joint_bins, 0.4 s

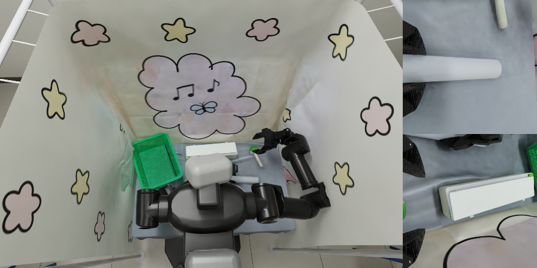R joints 0 -61 -1 -107 -7 18 74, 417 -322 193, 19 55 -81, 98 -17 12, 73. L joints -16 4 -62 -96 -25 48 -51, 253 -215 24, -6 -64 -77, -100 10 0, 39. Camera -134 39 1447, 45 -3 -89, -4 -100 1

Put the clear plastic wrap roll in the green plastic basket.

128 128 128 128 128 128 128 205 104 125 134 116 128 150 103 0
